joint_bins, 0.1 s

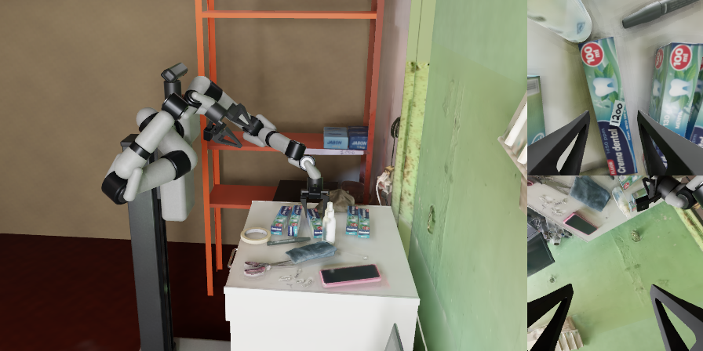R joints 43 72 127 -140 30 -39 -90, 278 -246 394, 78 1 -62, 28 88 37, 89. L joints -48 13 -56 -88 -16 53 -68, 497 -46 51, 2 -25 -97, -100 -1 -2, 55. Camera 511 -1747 819, -11 93 -34, 99 12 0

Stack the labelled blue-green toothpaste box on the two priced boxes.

128 128 128 128 128 128 128 253 137 131 136 121 133 133 136 160
